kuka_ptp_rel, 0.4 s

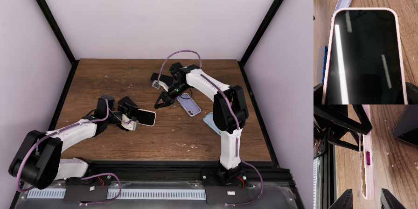R joints 27 118 97 -64 -54 -35, 302 2 144, -32 74 -60, 78 -15 -61, 25. L joints -21 75 28 5 34 84, 270 106 94, 39 -73 -56, -69 17 -70, 75. Camera -148 4 845, 54 0 -84, 1 -100 1

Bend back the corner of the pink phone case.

R: PTP_REL {A1 -2.51, A2 0.56, A3 4.38, A4 -6.55, A5 0.10, A6 -4.19}
R: GRIP(26.1)
L: PTP_REL {A1 -0.09, A2 0.00, A3 0.14, A4 -0.35, A5 -0.16, A6 0.16}
L: GRIP(58.3)
